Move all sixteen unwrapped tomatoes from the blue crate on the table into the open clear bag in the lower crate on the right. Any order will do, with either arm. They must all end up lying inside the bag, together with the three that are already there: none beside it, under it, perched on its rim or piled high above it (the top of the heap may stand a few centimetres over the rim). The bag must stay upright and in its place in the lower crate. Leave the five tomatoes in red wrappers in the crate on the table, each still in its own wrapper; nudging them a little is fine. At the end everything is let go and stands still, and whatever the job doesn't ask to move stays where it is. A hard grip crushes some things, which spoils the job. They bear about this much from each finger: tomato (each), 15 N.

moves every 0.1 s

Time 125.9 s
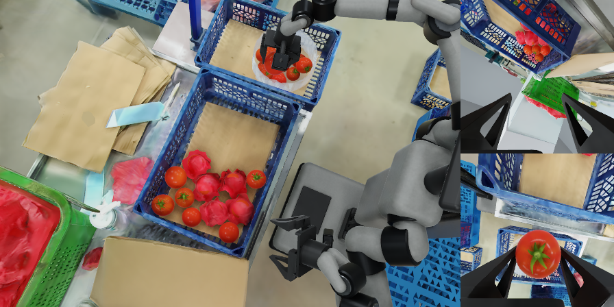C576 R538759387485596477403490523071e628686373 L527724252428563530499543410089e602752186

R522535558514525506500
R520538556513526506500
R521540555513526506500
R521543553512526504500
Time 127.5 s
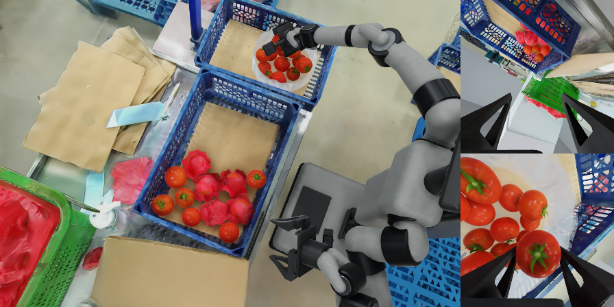C576 R551825444478591534453459578071e610725379 L527724252428563530499543410089e602752186

R497519502
R498515501
R499512501
R500508499
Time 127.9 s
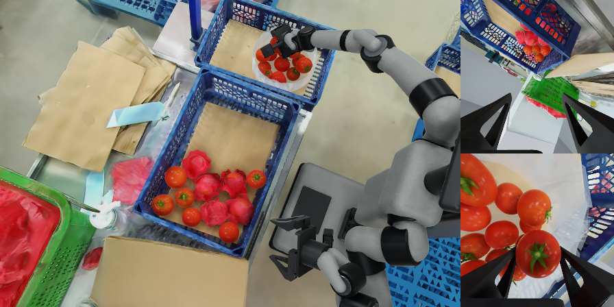C576 R550830445478591534453459578071e606729378 L527724252428563530499543410089e602752186

R500504499
hold
hold
hold
R500500500500500500514
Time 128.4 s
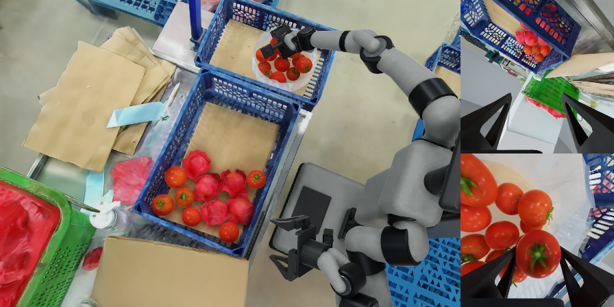C576 R549830445478591534452459578072e606730378 L527724252428563530499543410089e602752186

R501499499500500500510
R502494498500500500505
R503488497
R508473495
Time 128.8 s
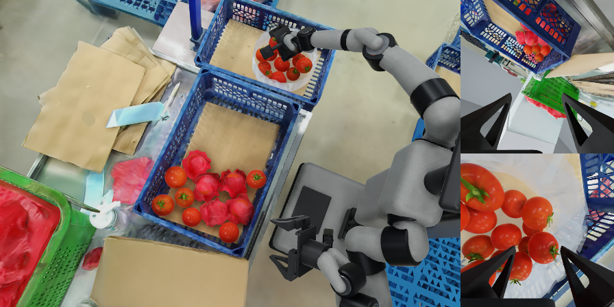C576 R549828442477592532451460578080e609726379 L527724252428563530499543410089e602752186

R512460494
R513443490
R514432488501501500500
R514429484498501499500
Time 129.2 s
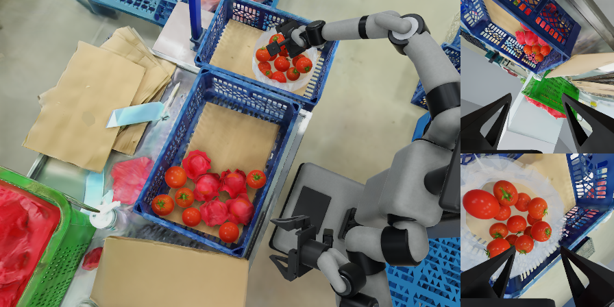C576 R553807435478592532451461578080e620708380 L527724252428563530499543410089e602752186

R513430481496501499500
R511434475494501498500
R508438470493500498500
R501442463492500497500
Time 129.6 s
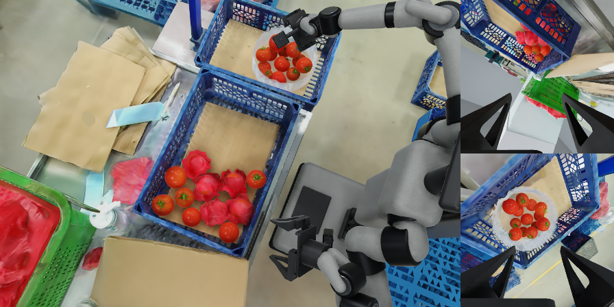C576 R556782424481595523450470581080e631691376 L527724252428563530499543410089e602752186

R497446457491500496500
R490455450490500494500
R485462445489500494500
R478470439488500493500
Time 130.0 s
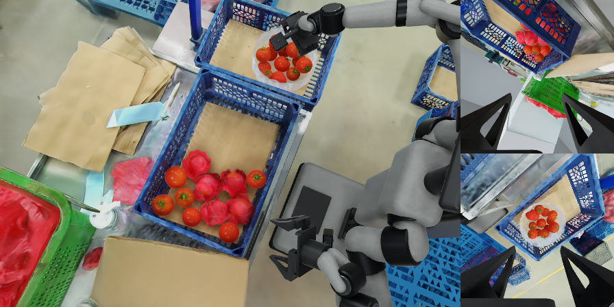C576 R552765405489599509449486585080e631682370 L527724252428563530499543410089e602752186

R475475436488500492500
R473478436488500491500
R472481437488500490500
R473485437488502489500
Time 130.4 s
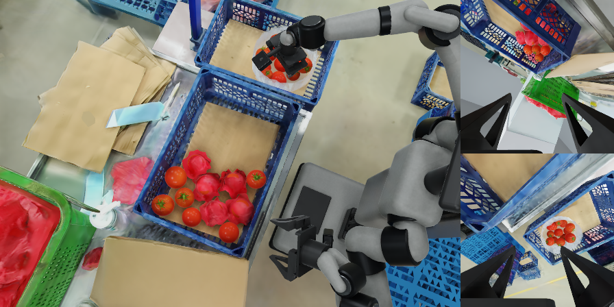C576 R542756380501600492450508586080e619679364 L527724252428563530499543410089e602752186

R472487435488502489500e455503481
R473491432488502489500e454506478
R475497433488502488500
R479510435489503487500
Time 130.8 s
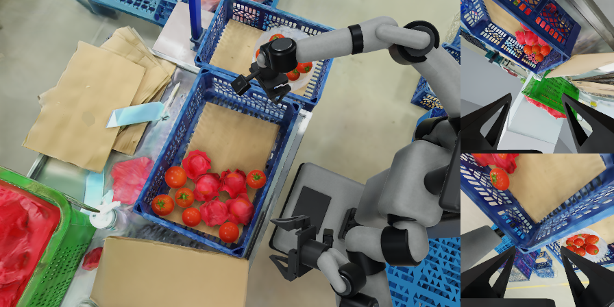C576 R531751354514596475457529585080e602681355 L527724252428563530499543410089e602752186

R479517433490503488500
R481525432491503488500
R483531435491503488500
R485536437492503490500
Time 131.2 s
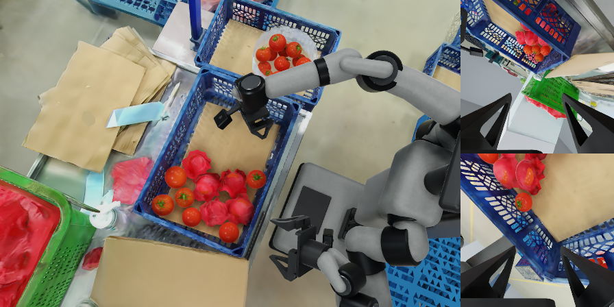C576 R523760329526589462467545583080e585690341 L527724252428563530499543410089e602752186

R486539437493503491500e466532452
R489540445494502492500e473532452
R492540451495501494500
R498534467497500496500
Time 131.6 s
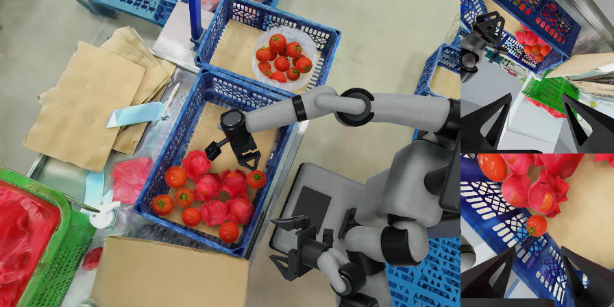C576 R518774310532583455473554580080e575701326 L527724252428563530499543410089e602752186

R501528484
R501515497
R501505501
hold
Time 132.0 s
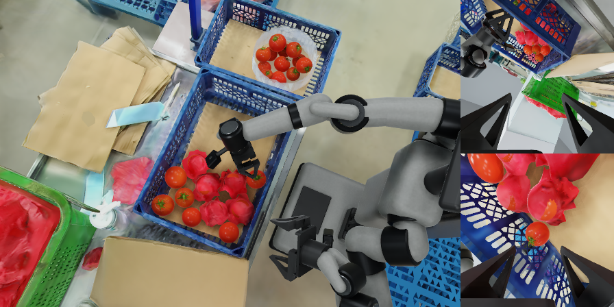C576 R518779307533583455474554580080e574705324 L527724252428563530499543410089e602752186

R501501501
R500501502
R500501502
hold
R504507496499501500495
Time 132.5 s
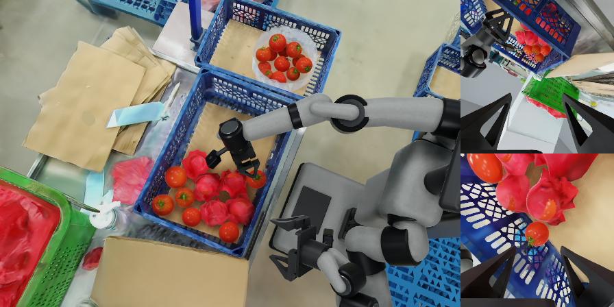C576 R518780307533583455474554580079e574705325 L527724252428563530499543410089e602752186

R508514492499501501495
R510519492500501501495
R509518494500502500495e501505511
R507517494500502500495e501505504
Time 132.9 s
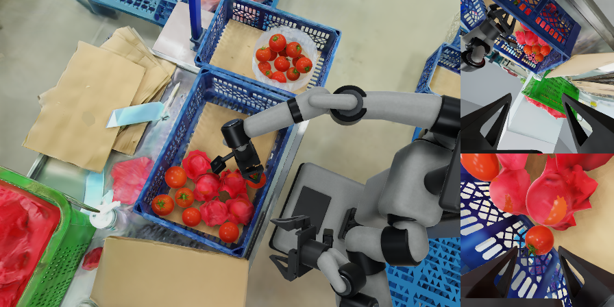C576 R522786303531583453476555580071e574707330 L527724252428563530499543410089e602752186

R506518494
R505517493
R507519494
R504512497
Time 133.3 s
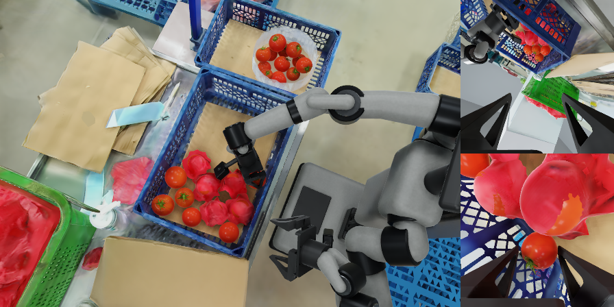C576 R524791300531583453476554580070e574709331 L527724252428563530499543410089e602752186

R501506500e500500497
R499502502
hold
hold
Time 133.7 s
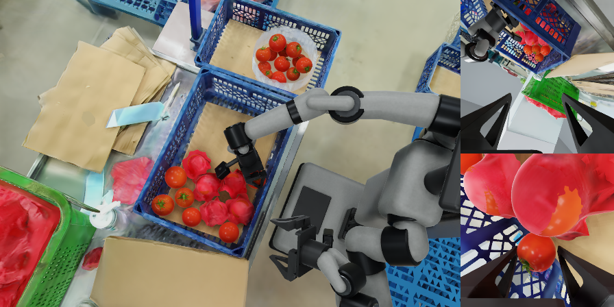C576 R524793300531583454476554581070e574709331 L527724252428563530499543410089e602752186

hold
hold
hold
hold
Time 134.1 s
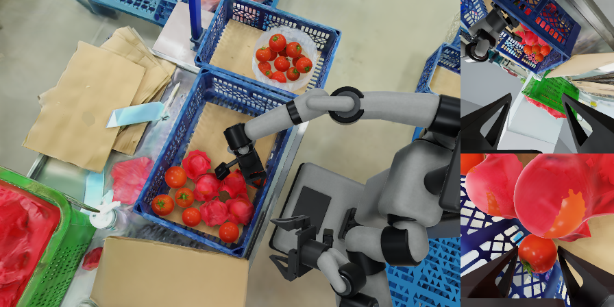C576 R524793300531583453476554580070e574709331 L527724252428563530499543410089e602752186

hold
R500500501500500500495
R500500500500500500495
R500500500500500500495
R500501501500500500495
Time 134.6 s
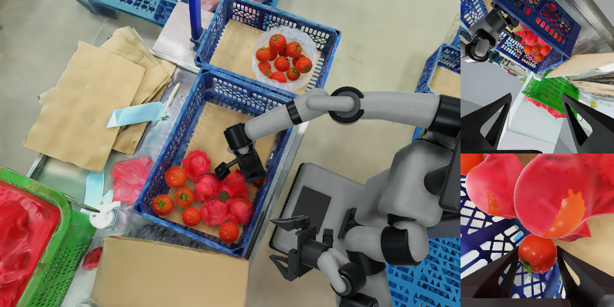C576 R524793300531583453476555580063e574709331 L527724252428563530499543410089e602752186

R500501500500500500495
R500501501500500500495
R500501501500500500495
R500501501500500500495
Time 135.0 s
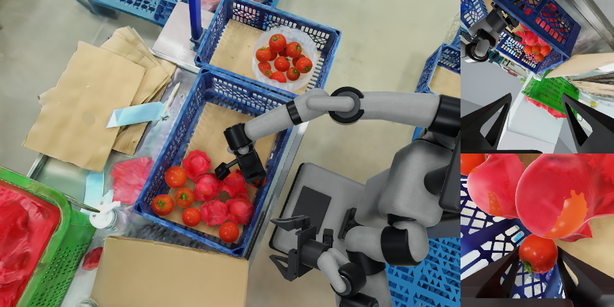C576 R524792300531582453476555580061e574709331 L527724252428563530499543410089e602752186

R498490505500500501508
R495479509
R495459520500499503500
R497447529500499504500
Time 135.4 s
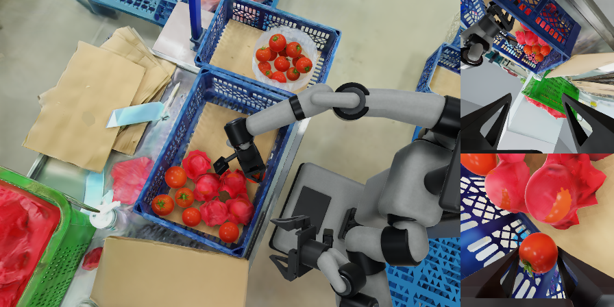C576 R523783304530583454472554580061e577703333 L527724252428563530499543410089e602752186

R504443546501500507500
R511447556502500508500e535452529
R515454563502500509500e542455530
R516456561502499510500
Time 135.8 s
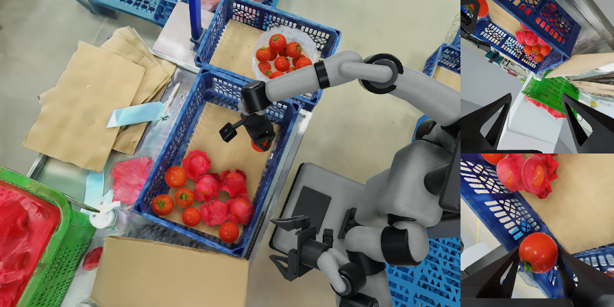C576 R527765326522588457465548581061e588687343 L527724252428563530499543410089e602752186

R514465547501499509500
R512475538501500506500
R507487519500500503500
R503495503
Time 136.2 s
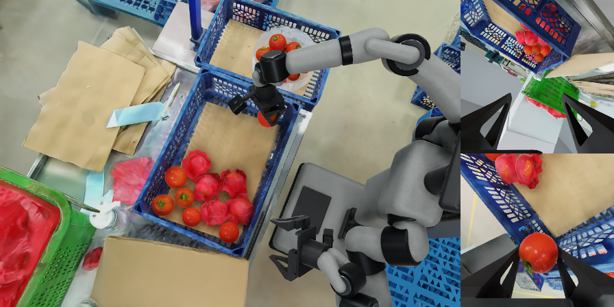C576 R531757340515590458462544582061e598680350 L527724252428563530499543410089e602752186

R501498496
R500498496
R500498496
R500498496
R501499497
R500499498
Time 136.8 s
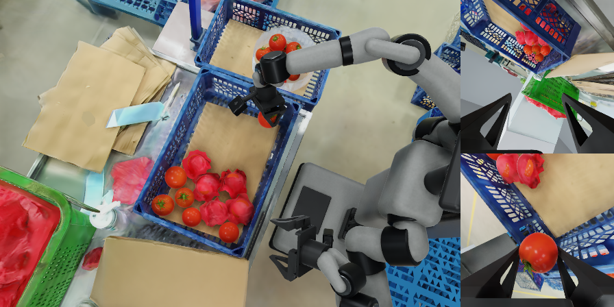C576 R531757339515590458462544581061e599680350 L527724252428563530499543410089e601751186

hold
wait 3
R503495508 L499490501500500500495
R506491517 L499481501501500500495
R511485536502500501500 L489476506502499499495
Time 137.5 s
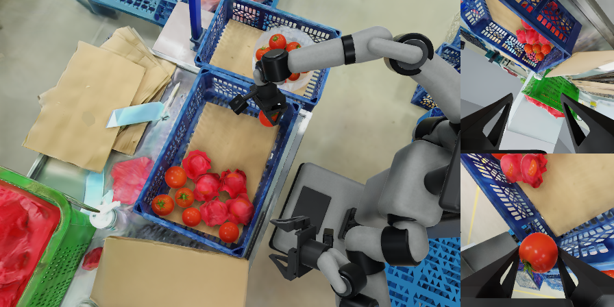C576 R532754341516589458460545580061e600679350 L526720253428563530500544410084e598749186

R516482551503500500500 L481477511503498498495e466480499
R520487563504499501500 L465488521505497496495e462475500
R520494567504498502500 L453495526506495495495
R523512569506498501500 L448509532508493491495
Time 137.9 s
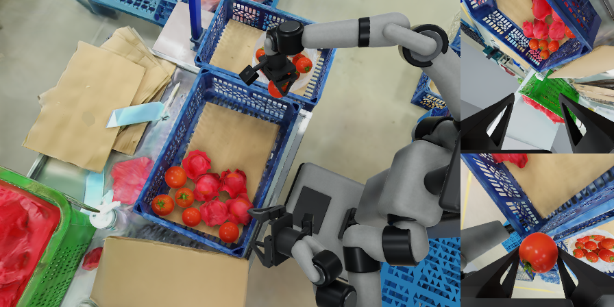C576 R539750364516592463456540580061e607677354 L511717260432566531510551415077e585739186

R524524567507497501500 L448520533509491489500
R523538560508496502500 L453534532509489485500
R523545557509497503500 L457543528508486482500
R523548554509498504500 L461550526505483478500
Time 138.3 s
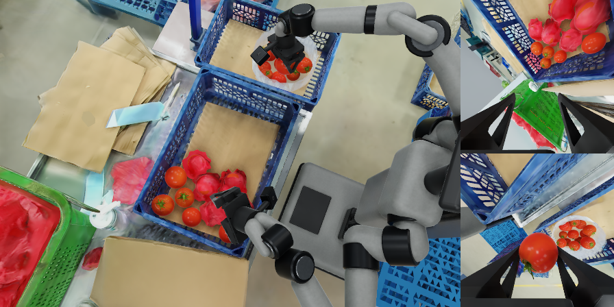C576 R547763387513596475450528582061e612681362 L493730271442576528538556426075e572727190

R522551551509498504500 L464552525503482477500
R521553550509500504500 L468555525502481476500
R521555549509500504500 L469558524500480476500
R521557546509501504500 L470560523498480477500e459464550
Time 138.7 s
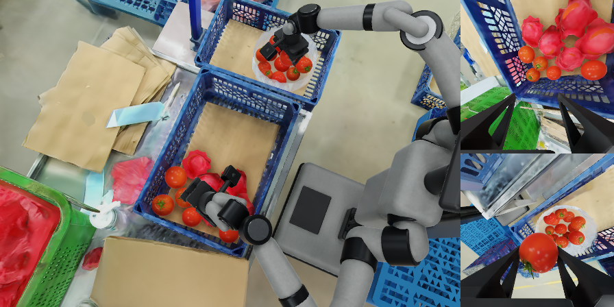C576 R553783405507599487446514583061e614690369 L479752279464592517573539444075e557715203

R521557547509502504500 L472560522497480478500e461470558
R520562541508502503500 L476554517496484484500
R518565536506502503500e496541518 L477544516497488490500
R513564522504502502500e494542514 L488541509498493493500
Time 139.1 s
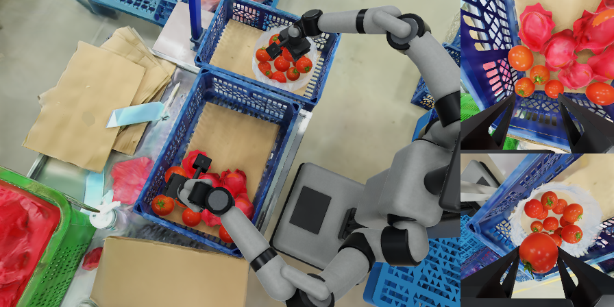C576 R558806420501600497447503585061e613703375 L469770285481598508589521460075e545709221

R509561513503502501500 L495538501498496495500e491500520
R507548506 L500520501e497492511
R501534500 L499503501
R498516499 L498490507
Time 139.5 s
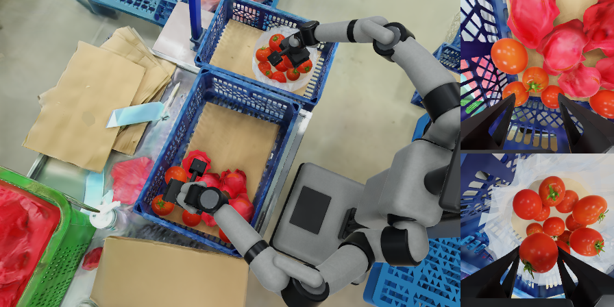C576 R561823422502600498448503586061e610714377 L468779283485599506592516464075e543709225

R499506502 L499495505
R500501503 L500499504
R501500504 L501500504
R501501504 L500500502
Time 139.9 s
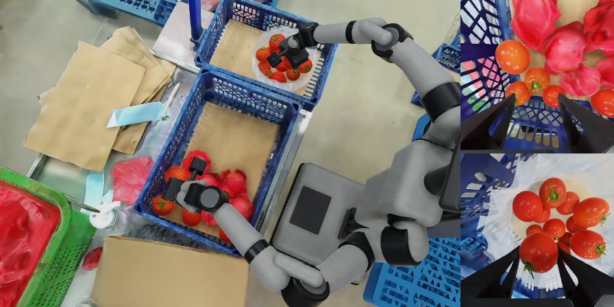C576 R560823422502600498448502585061e609715377 L468778284484599506592517464075e543709225

R501501503
R500500502
hold
hold
R501510500 L499508502499499501500
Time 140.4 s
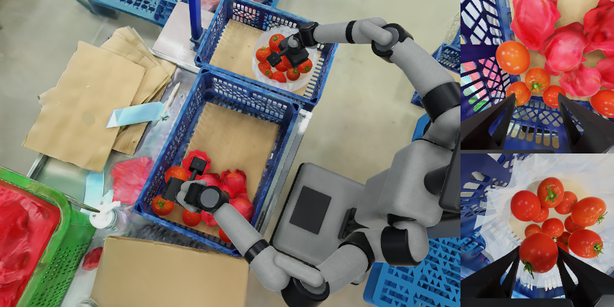C576 R560823423501600499448501586061e609716377 L467778285483598507591518463075e543709226

R500519500 L498517503498498503500
R502525500 L499525503496497503500
R500526496 L500529499495497503500e495501514
R499522497 L499526499497498502500e496500513
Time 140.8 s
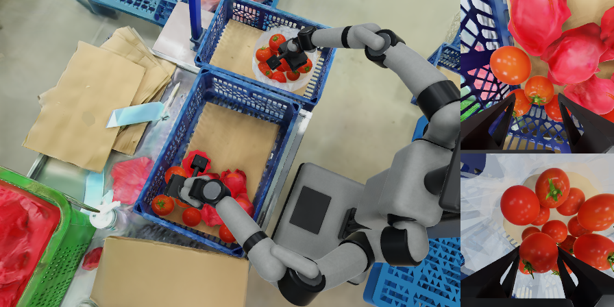C576 R561832423501600499449501586061e607721377 L467786287479598503591521464075e542710230

R500520498 L498522496
R500512498 L495517497
R499505498 L494518495
L498516494
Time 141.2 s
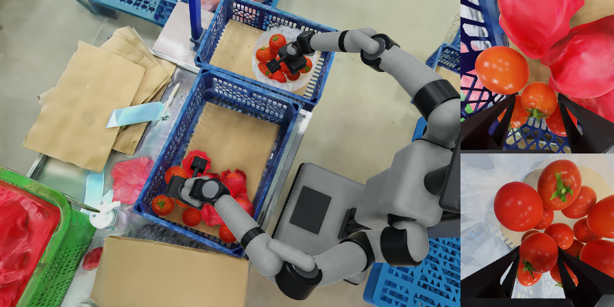C576 R561836423502600499448502586061e605725376 L466792287478597503591522465075e541712232

L499509495e499500504
L498503496e499497503
L499502496
L498499498
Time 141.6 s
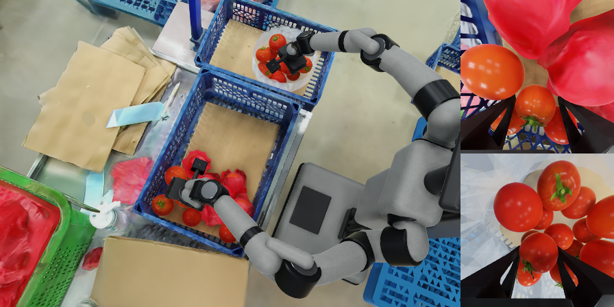C576 R561836423501600499448502586061e605725376 L466794287479598502592520465075e540712233

L498499498
L499499498
L499499498
L499500498
L500501498
hold
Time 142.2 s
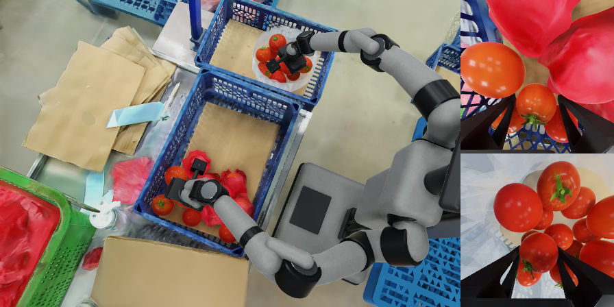C576 R561836423501600499448501586061e605725376 L466794286479598502592521465075e540712233

hold
hold
R500499500500500501524 L500500499500500500495
R500499500500500501524 L500500500499500500495
R501500500499500500516 L500500500499500500495
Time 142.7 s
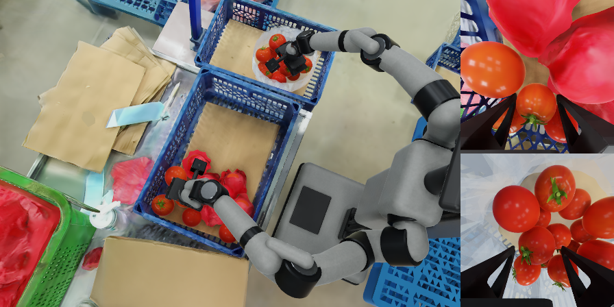C576 R560835423500600500448500585084e605725376 L466794286479598502592521465070e540712233

R502501499 L500500500500500500495
R501502498 L500500500500500499495
R502501499 L499500499500500500495
L500500500500500500495
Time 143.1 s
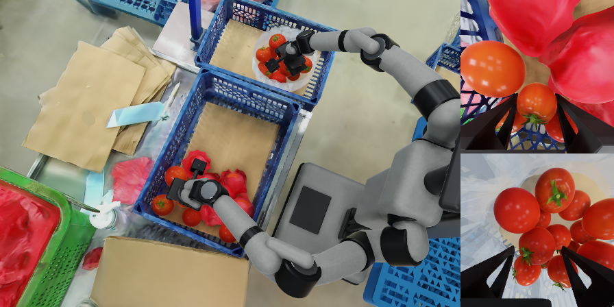C576 R560835423500600499448501585084e605725376 L466794286478598501592521466063e540712233

L501501500500500499495
L500500500500500499495
L500500500500500500495
L501500500500500500495
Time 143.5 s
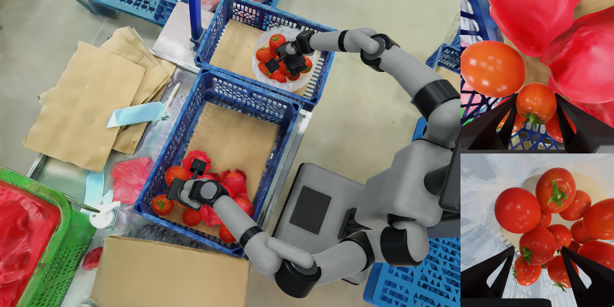C576 R560835423500600499448501585084e605724376 L466794286478598502592521466062e541712232

R500490500 L503491500502501500508
R500480500 L503480500505502500500
R500460503 L506462500514505500500
R501445505 L508449501522507501500
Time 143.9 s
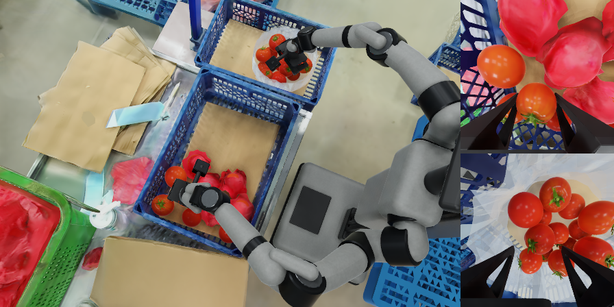C576 R560826421501600498447502585084e608717377 L468786286480597514590523463062e544711225

R500433505 L515445500529509502500e526497441
R499428504501502501500 L520449498532510502500e530509440
R495427497497503503500 L525457500534510503500
R493428492493503504500 L528463500535510504500
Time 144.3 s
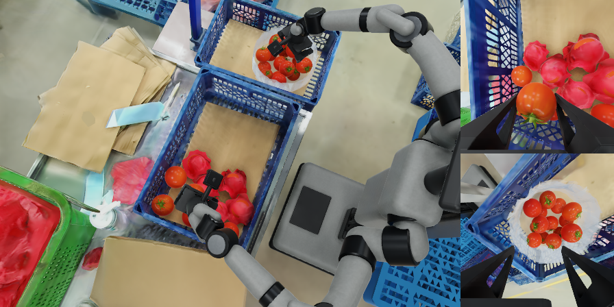C576 R558800420499600494448504586084e616700376 L478769287484582556583541463062e555715204

R490432484490503505500 L533466505535511505500
R487436477488504505500 L535468506534511505500
R480443465484504506500 L540469508533511504500
R474447458482503508500 L543465510533512505500
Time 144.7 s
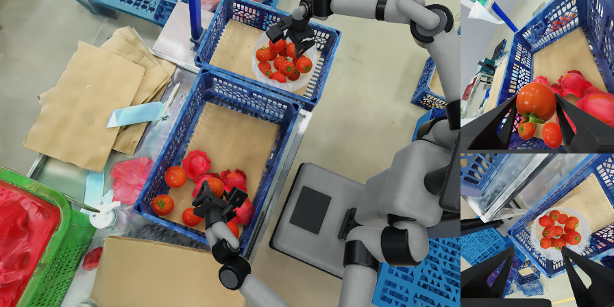C576 R552776408491596474452518586084e622690373 L493756290493547588574561473062e565729192

R472456452481501509500 L541465511527509505500e518517487
R474462450479501508500 L538468511521507504500
R473465447477499508500 L526472510513504504500
R472467446476498508500 L515474506507502505500
